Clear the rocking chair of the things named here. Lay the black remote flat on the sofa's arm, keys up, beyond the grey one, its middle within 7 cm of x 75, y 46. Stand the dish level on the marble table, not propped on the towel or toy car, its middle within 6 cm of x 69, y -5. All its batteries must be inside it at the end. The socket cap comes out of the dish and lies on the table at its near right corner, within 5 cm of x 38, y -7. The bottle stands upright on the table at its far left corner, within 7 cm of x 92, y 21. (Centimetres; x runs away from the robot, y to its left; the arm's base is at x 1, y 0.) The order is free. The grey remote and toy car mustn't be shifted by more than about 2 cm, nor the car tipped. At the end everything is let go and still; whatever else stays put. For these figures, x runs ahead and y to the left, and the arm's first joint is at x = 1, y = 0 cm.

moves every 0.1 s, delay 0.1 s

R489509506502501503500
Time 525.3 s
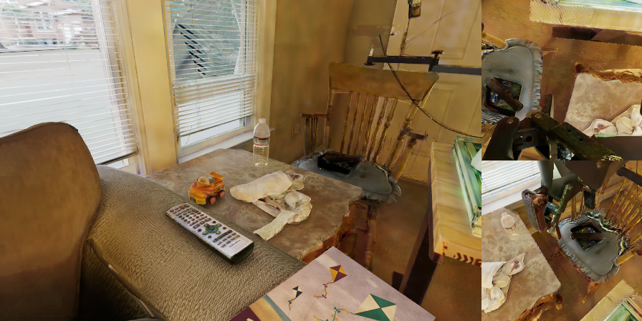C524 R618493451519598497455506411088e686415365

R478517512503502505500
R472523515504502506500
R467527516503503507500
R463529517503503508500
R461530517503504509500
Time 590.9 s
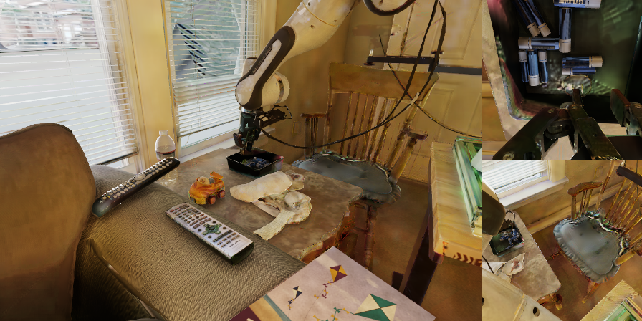C524 R508604493491598515433505426036e580474414

R507492502499499505500
R507493503499499505500
R508493503499499505500
R507493501499498504500
R507492499499498503500
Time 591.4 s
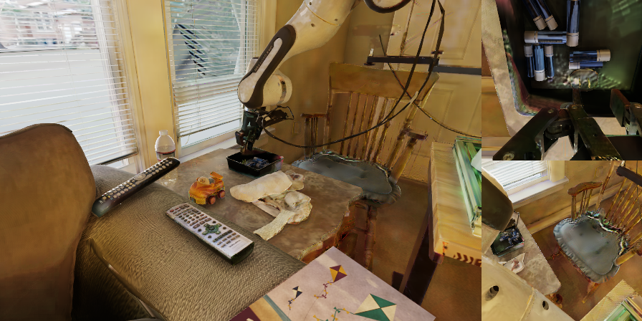C524 R509604495487598515433503426036e581473416

R505492497499499503500
R505492495
R505493495
R505493495
R506494496
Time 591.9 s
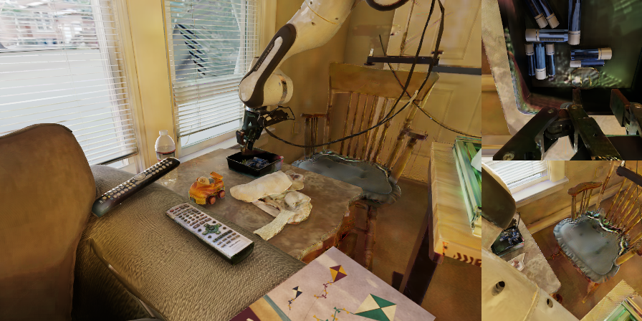C524 R509603495485598515433502426036e582472417

R505495498
R504497499
R502500499
hold
R499502500
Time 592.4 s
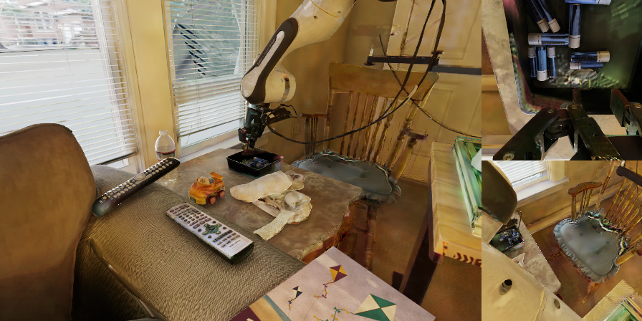C524 R511602494484598514433500426036e582469417

R499502501
R499501502
R499501502
R499501502
R499501502
R499501502
R499501502
R497514505
R494526507
R492537509
R490544510
R489540510
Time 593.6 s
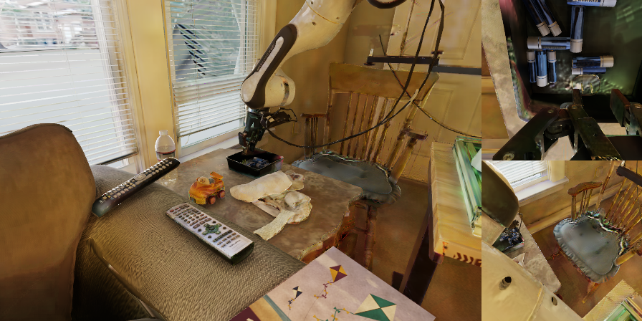C524 R511607495485598514434501425036e582473418

R488534509
R488524508
R488518506
R490511504
R491508503
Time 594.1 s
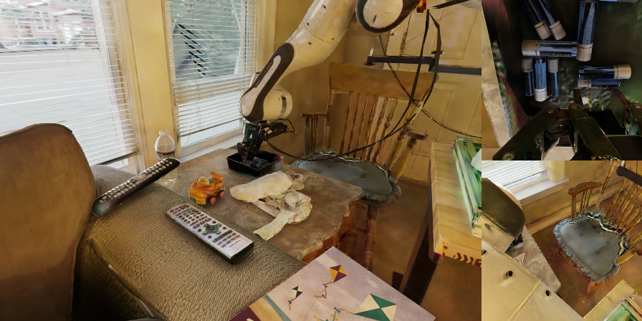C524 R510616497485598515434501425036e582482420

R493506502
R494505501
R495505501
R496505500
R497505500499502500464
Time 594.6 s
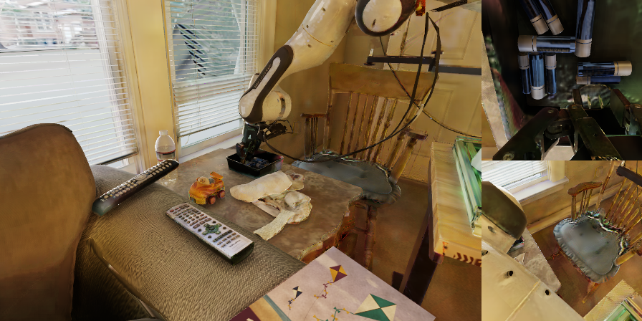C524 R508617497484598515434501425036e582484421

R498504500499501499464
R499502500499500499467
R500500500500500499476
R502500500500500499485
R502500500500500499487
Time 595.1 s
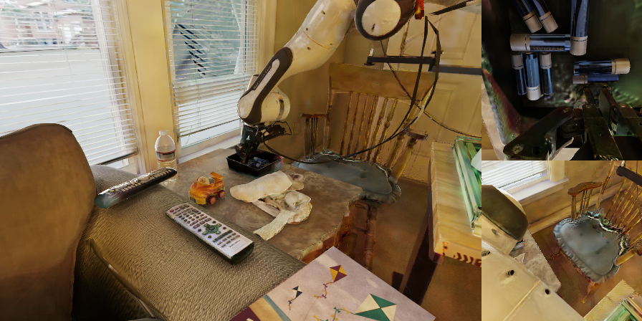C524 R507618497484598514433500426013e582486421

R502500500500499499487
R502500500500499499487
R502500500
R502500500
R502500500
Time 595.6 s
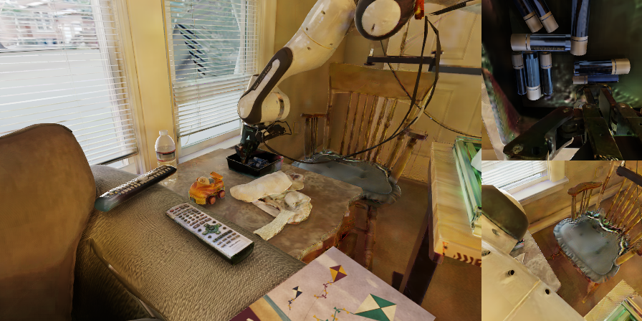C524 R507618497484598514433500426013e582485421

hold
R505480497
R508461494
R510448492
R511440488
R511452486
R512467484
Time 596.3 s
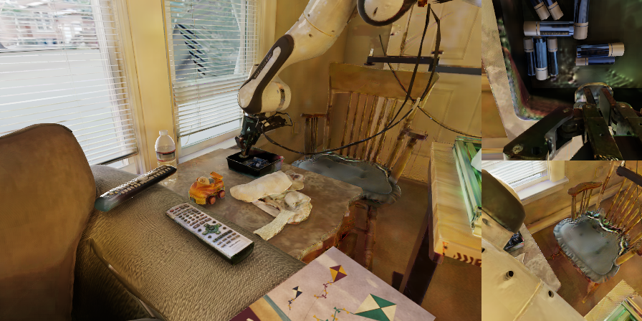C524 R507608499484597515432500427013e582478420

R512481486
R511490488
R509492490
R507492492
R505490493
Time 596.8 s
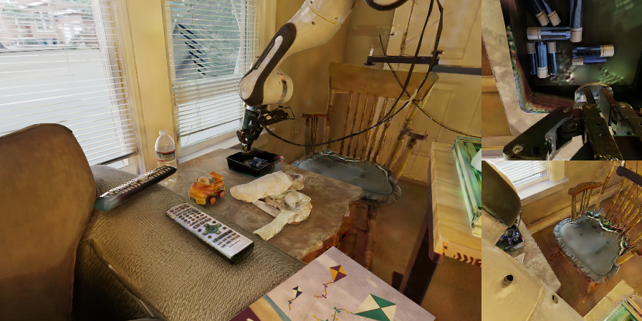C524 R509603497485598514432500427013e582471418

R504491494
R504493496
R504497498
R503500500
R501502501
